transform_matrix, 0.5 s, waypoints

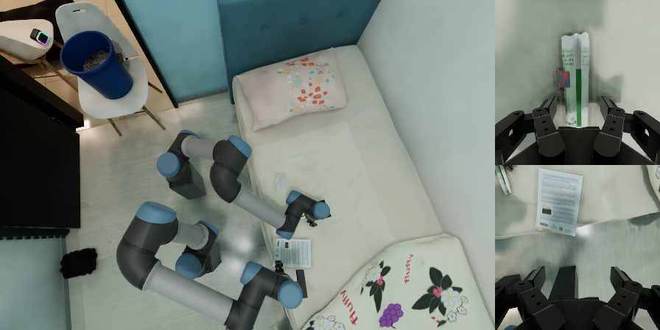R 375 -388 303, 0 0 -100, -17 -98 0, 85. L 643 -171 16, -1 1 -100, 6 -100 -1, 58. Camera 296 -181 1401, 7 26 -96, 96 -27 0
right matrix: 0.985 -0.174 -0.001 0.375 -0.174 -0.985 0.002 -0.388 -0.002 -0.002 -1.000 0.303; gripper: 0.085
left matrix: 0.998 0.064 -0.009 0.643 0.064 -0.998 0.008 -0.171 -0.008 -0.009 -1.000 0.016; gripper: 0.058

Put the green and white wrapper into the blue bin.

right matrix: 0.985 -0.174 -0.001 0.375 -0.174 -0.985 0.002 -0.388 -0.001 -0.002 -1.000 0.303
left matrix: 0.998 0.063 -0.005 0.642 0.063 -0.998 0.003 -0.170 -0.005 -0.003 -1.000 0.030; gripper: 0.005
